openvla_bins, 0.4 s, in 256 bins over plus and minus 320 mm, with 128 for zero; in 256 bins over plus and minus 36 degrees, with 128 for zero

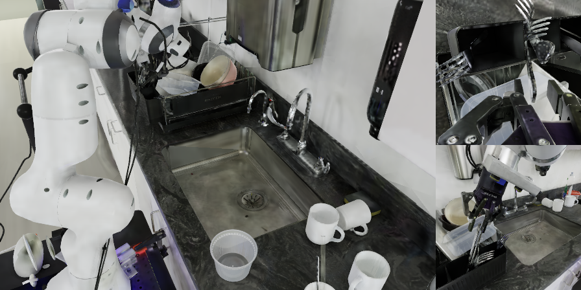R -225 -272 1349, -23 45 86, -31 -87 38, 30. Camera 809, 1 -80 -59

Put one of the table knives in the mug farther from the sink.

128 128 128 128 128 128 91
